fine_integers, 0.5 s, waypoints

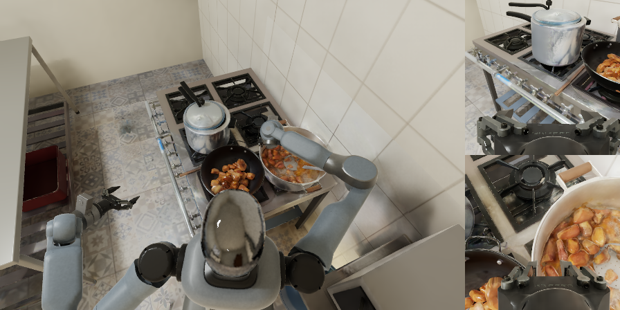R 630 -139 191, 41 -3 -91, -9 -100 0, 35. L 303 459 239, 76 -30 -58, -37 -93 -1, 103. Camera -139 0 1210, 57 2 -82, 7 -100 2
63039,-13928,19062,30505,-1366,6655,3499,30250,45883,23851,25987,-5085,13493,10320

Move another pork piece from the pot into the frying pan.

66285,-20727,11401,30218,-3334,5887,3467,30250,45883,23851,25987,-5085,13493,10320
